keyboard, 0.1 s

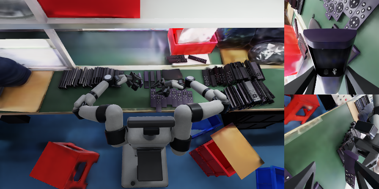R 94 1001 549, -91 40 -12, -41 -78 48, 57. L -7 1046 648, 78 59 21, -45 76 -46, 41. Camera 1194, 1 89 45, 100 -1 0

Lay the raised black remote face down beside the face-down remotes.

R> d5 f5 s2 i1 q1 l3 L> a1 f6 w8 i1 e1 j3 x11
